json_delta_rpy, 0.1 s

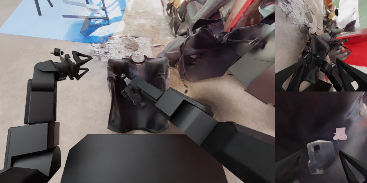R 602 61 109, 33 16 -93, 69 -71 13, 99. L 604 265 354, 66 -63 -40, 6 -50 87, 84. Base. Camera 220 25 750, 50 0 -86, 0 -100 0

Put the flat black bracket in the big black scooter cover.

{"right": {"position": {"x": 2.5, "y": -0.8, "z": 14.8}, "rotation": {"roll": -0.3, "pitch": -0.4, "yaw": 0.1}, "grip": 1.00}, "left": {"grip": 0.85}}
